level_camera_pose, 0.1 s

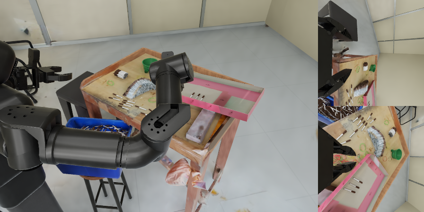R 46 613 819, -5 80 60, 99 -5 16, 22. L -458 596 985, 61 31 73, 77 -3 -64, 94. Camera 695, 0 64 77, 100 0 0
R511653455495580560599495516022 L386649496561531573577497436094

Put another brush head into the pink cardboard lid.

R507656452489581557596495526022
